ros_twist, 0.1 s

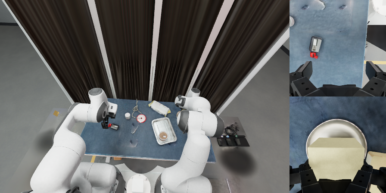R 612 -387 80, 0 0 -100, -60 -80 0, 58. L 330 250 321, -1 -1 -100, -100 -3 1, 85. Camera -94 -30 1161, 63 4 -78, 8 -100 1

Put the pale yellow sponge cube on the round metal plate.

right_twist: {linear: {x: 0.000, y: -0.001, z: -0.089}, angular: {x: 0.00, y: 0.00, z: 0.00}}
right_gripper: {position: 0.018}
left_twist: {linear: {x: 0.000, y: 0.000, z: 0.000}, angular: {x: 0.00, y: 0.00, z: 0.00}}
left_gripper: {position: 0.085}
